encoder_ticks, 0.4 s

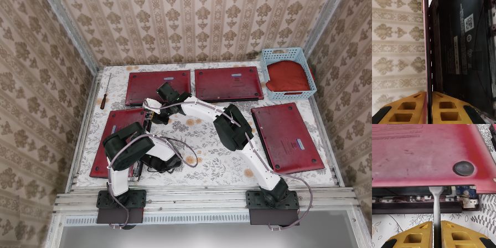R joints 48 140 115 -28 -26 -28, 354 193 69, 4 69 -72, 100 -9 -3, 5. L joints -57 110 41 -68 -65 -57, 209 266 70, 57 77 -30, -7 -31 -95, 4. Camera -181 -14 976, 49 5 -87, 1 -100 -5
2594,3641,3360,1732,1756,1734,5,1403,3298,2519,1277,1311,1403,4

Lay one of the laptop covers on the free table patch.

2594,3642,3359,1733,1763,1734,0,1395,3331,2568,1116,1289,1275,0
